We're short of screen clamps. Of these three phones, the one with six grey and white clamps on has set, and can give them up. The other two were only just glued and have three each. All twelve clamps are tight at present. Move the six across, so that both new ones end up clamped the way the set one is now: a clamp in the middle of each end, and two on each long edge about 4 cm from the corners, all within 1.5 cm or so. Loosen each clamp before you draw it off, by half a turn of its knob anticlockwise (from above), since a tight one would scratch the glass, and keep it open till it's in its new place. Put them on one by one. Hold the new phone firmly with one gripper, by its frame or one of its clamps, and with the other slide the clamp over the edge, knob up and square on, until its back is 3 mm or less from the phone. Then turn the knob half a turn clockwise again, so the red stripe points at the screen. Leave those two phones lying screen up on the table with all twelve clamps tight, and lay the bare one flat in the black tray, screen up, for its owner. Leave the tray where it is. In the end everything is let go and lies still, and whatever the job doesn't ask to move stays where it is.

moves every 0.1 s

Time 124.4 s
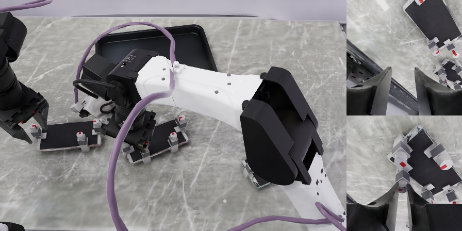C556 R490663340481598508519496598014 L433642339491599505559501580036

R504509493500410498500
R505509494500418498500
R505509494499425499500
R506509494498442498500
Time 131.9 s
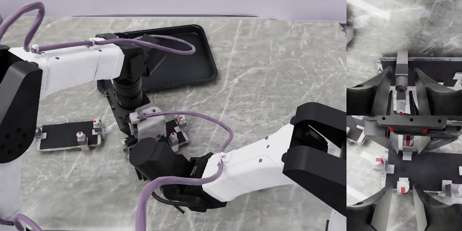C556 R491670338460545580588497547035 L483670358494599509592502540036

hold
hold
hold
hold
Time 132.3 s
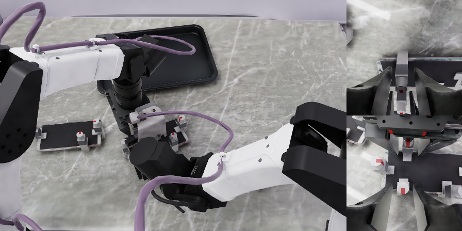C556 R491670339459545580588497547035 L483670358494599509592502539036

R501500500500501500466 L500500499500499500464
R502500500500501500466 L499500499500499500464
R502500501500501500478 L500500495498500499477
R501500500500501500485 L502500491496501498485
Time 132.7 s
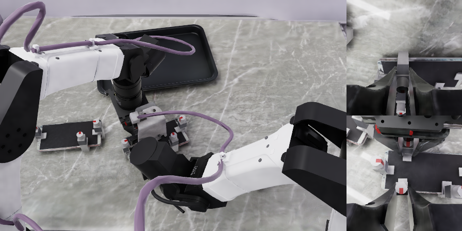C556 R491670339460545580588497547016 L483670358494599508592502539016

R503503499499501499485 L501499496495500496485
R505505498498501498485 L500499501494499495485
R504501499 L499499501495499496490
R503497500498502499490 L501499501496500497490
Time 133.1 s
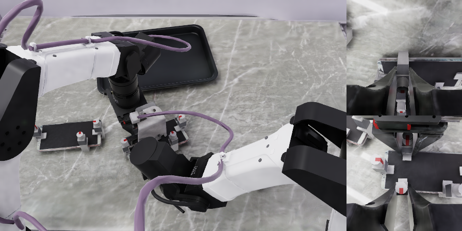C556 R491670339460545580588497546016 L483670359498600505592500540016

R506498495498502499490 L502499501
R509498490498503499490 L502499501
R512499483498502499490
R515499477498502498490 L501499502
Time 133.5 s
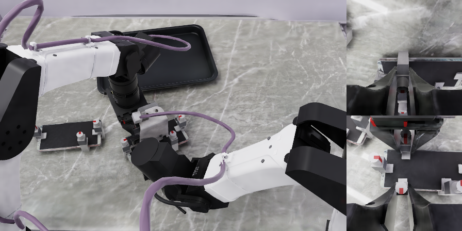C556 R492670338460545580589498545016 L483670359498600505592500540016

R515500474 L499499506501499501490
R513500474498500498490 L497499509504498502490
R510499480 L499500503505499504490
R509498485 L501500498506500505490
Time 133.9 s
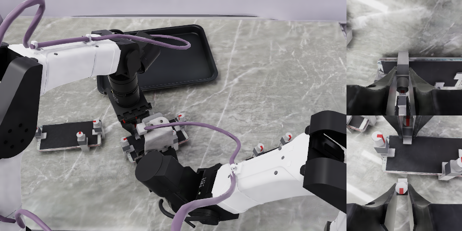C556 R494670332460546579589498546016 L483670359498600503592500540016

R506498490 L500500498506500505490
R505498493 L498500500506499505490
R505498494 L498500500505499503490
R504498494 L498500500505498503490
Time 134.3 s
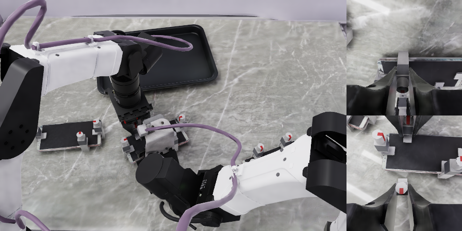C556 R495670331460546579589498546016 L483670359497600505592501539016

R505498494 L498500500505498503490
R504498494 L498500500505498503490
R504498495 L498500500504499502490
R503498497 L498500501502499502490
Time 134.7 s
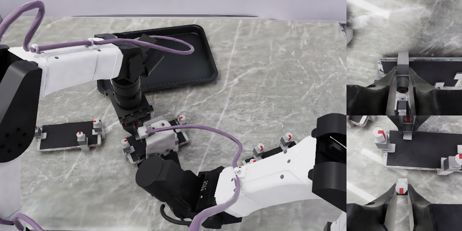C556 R495670329460547579589497546016 L483670358495600508592501539016

R501498500 L498500501
R500498501 L498500501
R499498501 L498500501
R499498501 L498500501
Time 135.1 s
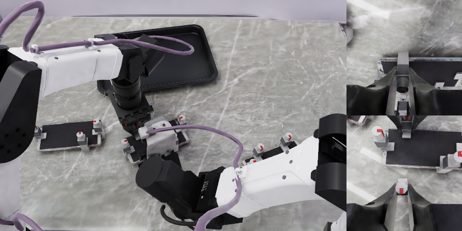C556 R496670329461548579589497546016 L483670358495600508592501540016

R499498501 L498500501
R499498501 L498500501
R499498501 L498500501
R499498501 L498500501
R499498501 L498500501
R498498501
R503502500500500497490 L498500500500500501521
R508505498499500494490 L499500501501500501521
R510494497498499492490 L499500500500500501519
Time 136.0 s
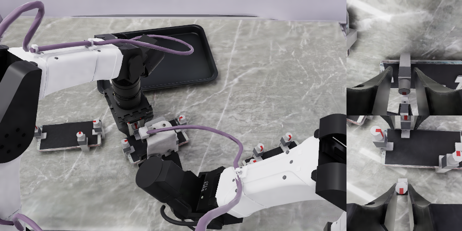C556 R497670329462548579589496545016 L482670359492599510591503540035

R511484496498498492490 L502500497
R506466495498495494490 L501498491495500498500
R498450495499492498490 L499496487494500499500
R511450492498487499490 L501485486494500499500
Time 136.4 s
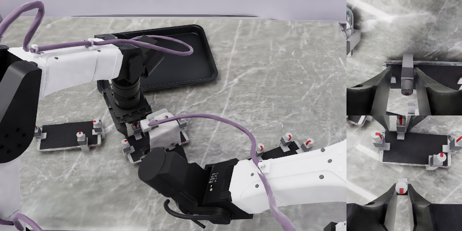C556 R499660328461549578588494547016 L481670358490599509591505541036

R529460488496483497490 L503473486495501498500
R557480484494481494490 L509461493498504496500
R578498483493481490490 L515452499501508493500
R585513479492480489490 L530454500504519491500
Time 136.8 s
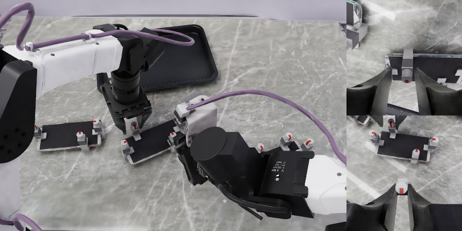C556 R517648326452549572582496557016 L481664359489599508592507540036

R582518474491479489490 L543459497505529489500
R574517471492478493490 L567466492507544487500
R568516468493477495490 L586470489508553486500
R563512472497481498490 L599475490510559485500
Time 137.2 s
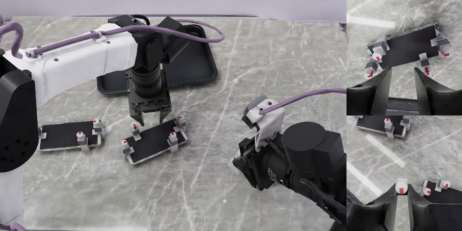C556 R543647322446550568577496563016 L498655357500599517600499505036

R558507476500485500490 L607482492512562485500
R551508482501491500490 L607491492513561486500
R544508485502494499490 L607494492514560487500
R533510486501494499490 L610492494517558485500
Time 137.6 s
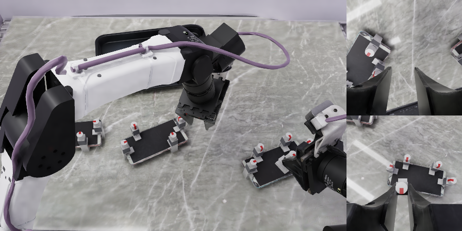C556 R567647322457546577585492552016 L527654352519596522587494452036

R526505487503494500490 L613489495520557483500
R523499491504497502490 L609496493520554483500
R525494496505501503490 L606503490520550483500
R521490500506503505490 L592510489516542485500
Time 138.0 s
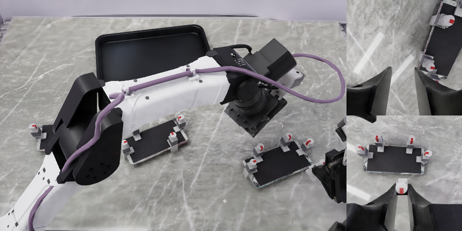C556 R580651320469549581591490540016 L552656350536590525560498420036

R518489502506503506490 L580513488513535486500
R506487503507499506490 L559504490509525488500
R499486504507497506490 L543494493506518488500
R493485505507495506490 L531483495504513489500
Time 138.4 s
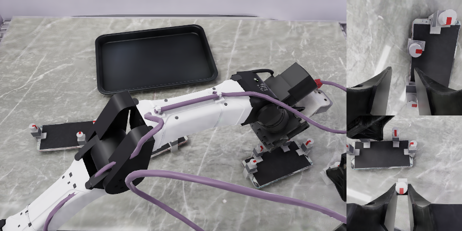C556 R588652319477550584594491532016 L567666347544587523539505408036

R490485505507494506490 L526478496503510489500
R490485505506495506490 L524479496502509489500
R490485505506495506490 L522484494500508490500
R491485505506496507490 L520486493500508491500
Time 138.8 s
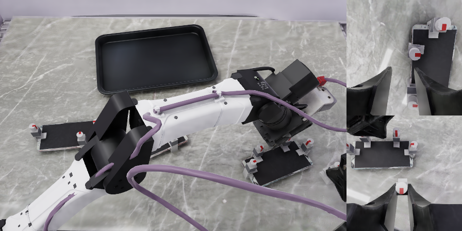C556 R588652319476549584594490533016 L568664347547585524538506408036

R491485505506496507490 L520486493500508491500
R492487505505497506490 L518487494500507492500
R492491504505497505490 L515489494500506493500
R493494503504498504490 L510493495499504496500
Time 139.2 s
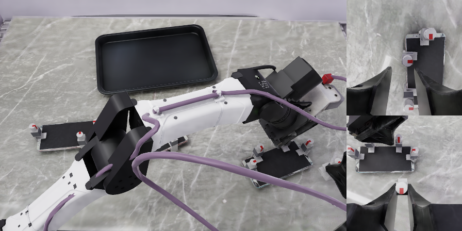C556 R587649320472545585593492535016 L572661346553582522533504406036

R495496502503498503490 L504498496
R497498501
L497504500
L496505500
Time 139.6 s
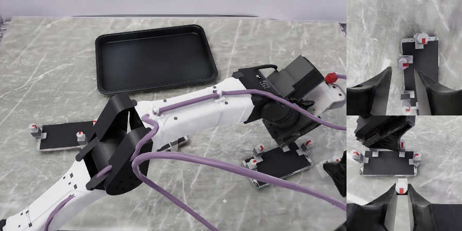C556 R585648320470542585593494536016 L574660345556580520531503405036

R501501499 L496505500
R501502499 L496504500
R501501499 L496504501
L496504500
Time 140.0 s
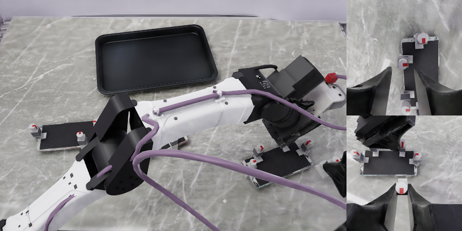C556 R585648320470542585593494536016 L574660345556581520531503405036

L496504500
L497502501
L497502501
L498501501
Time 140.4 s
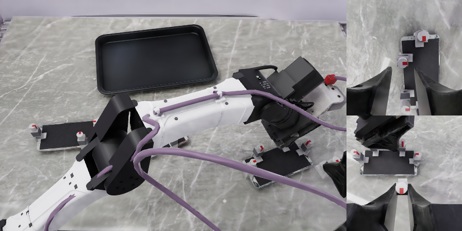C556 R585648320470542585593494536016 L573661345555581520531502405036

L499500502
L499500501
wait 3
R503504503500501499490 L503504502
R506506506501502498490 L506508503501500498500
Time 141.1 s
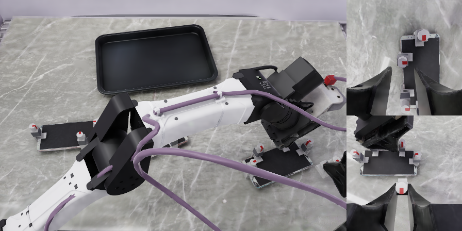C556 R585648320470542585593494536016 L573661345554582520531502405036

R505514508501502498490 L509516503
R504524507 L511520504501500499500
R500533505499501500490 L511519504
R500536504499500499490 L511516504
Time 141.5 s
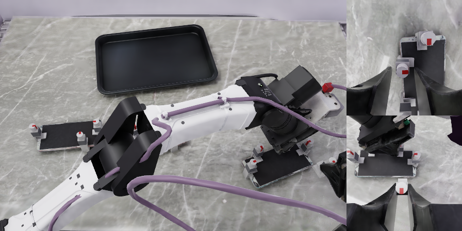C556 R585653322470541586593492536016 L574669345552583519531502405036

R501535503499500499490 L509504503
R502534502 L510492503502500496500
R503530501498502500490 L508492502502500496500
R503528500 L508492502502500496500
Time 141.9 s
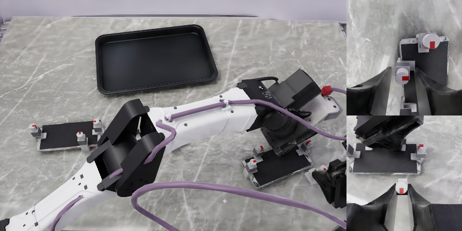C556 R585662322469542585593494537016 L575670346552583519531502405036

R502522499498502500490 L507493502502500496500
R502518499 L507493502502500496500
R502513499 L507493501502500497500
R502510500 L505494501
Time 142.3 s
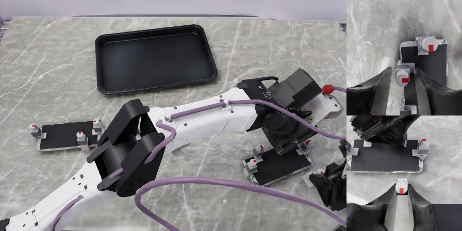C556 R585665322469542585593495537016 L576670346554582520531502405036

R502509500 L503496500
R502509500 L502497499
R501510499 L502497499
R501510499 L501497498
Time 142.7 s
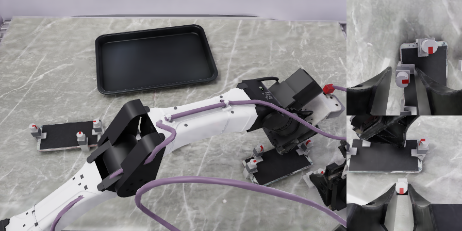C556 R585666322469542585593494536016 L576669346554581520531503405036

R501508499 L500497499
R501504500
hold
hold
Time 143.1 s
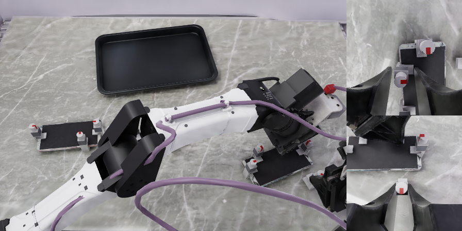C556 R585667322471543585594494535016 L576669346555581520531503405036

hold
hold
hold
hold
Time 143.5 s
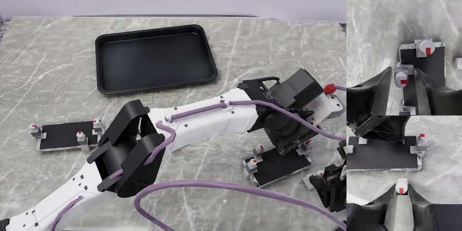C556 R585667322471543585593494535016 L576669346555581520531503405036

hold
hold
R510502501496506500490 L500501496496500499464
R521504502494513499490 L501502491493501498464
R509502508492506499490 L499500498492500497477
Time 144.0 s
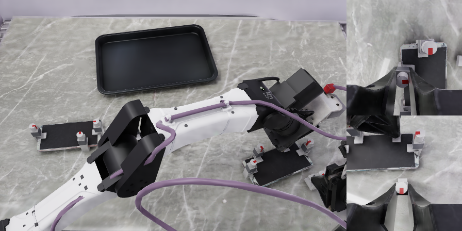C556 R586668321473545585595495532016 L576669346554581521532503405017

R492498513492497498490 L498499504490499496484
R485497513494493499490 L498499504491500496484
R492496511497496499490 L500499501492500496483
R506493509500504498490 L501499501495500497490
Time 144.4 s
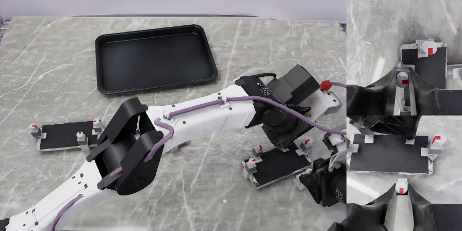C556 R581670323465552578591500541016 L576669346555582516532497405017

R509493508502505498490 L502499500496500497490
R508492506502503497490 L503499500497501497490
R507493506502502497490 L503500500497501497490
R506493505503501498490 L503499500497501498490
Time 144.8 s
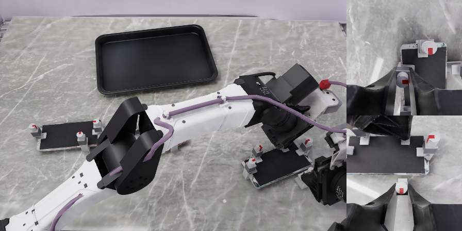C556 R582669324468553579592500538016 L576669346556581515532495405017

R506493505503501498490 L503499500
R505493505503501498490 L502499501
R503493504
R503494504
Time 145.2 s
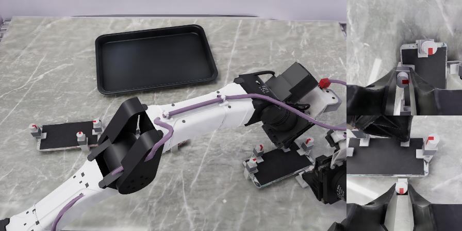C556 R583669325468552579592498538016 L576668346557581513532493405017

R502495502
R502497501
hold
hold
